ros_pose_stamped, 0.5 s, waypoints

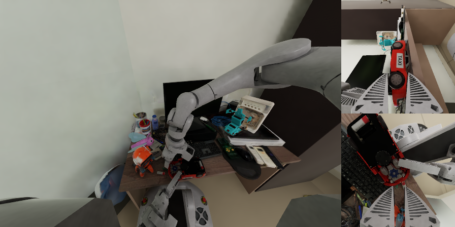R 186 40 102, 6 16 -99, -90 43 2, 28. L 143 -19 42, 79 -61 1, 1 -1 -100, 51. Base. Camera -118 25 645, 84 0 -54, -1 -100 -1
right_pose: {position: {x: 0.1863, y: 0.0402, z: 0.1016}, orientation: {x: -0.530, y: 0.843, z: 0.053, w: 0.068}}
right_gripper: {position: 0.0279}
left_pose: {position: {x: 0.1431, y: -0.0192, z: 0.0418}, orientation: {x: -0.309, y: 0.631, z: -0.638, w: 0.314}}
left_gripper: {position: 0.0515}
base: {forward: 0.0000, left: 0.0000, turn_left: 0.000}

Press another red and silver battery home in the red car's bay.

right_pose: {position: {x: 0.1838, y: 0.0714, z: 0.0809}, orientation: {x: -0.606, y: 0.789, z: 0.062, w: 0.076}}
right_gripper: {position: 0.0290}
left_pose: {position: {x: 0.1431, y: -0.0192, z: 0.0418}, orientation: {x: -0.309, y: 0.631, z: -0.639, w: 0.314}}
left_gripper: {position: 0.0122}
base: {forward: -0.0001, left: 0.0000, turn_left: 0.000}
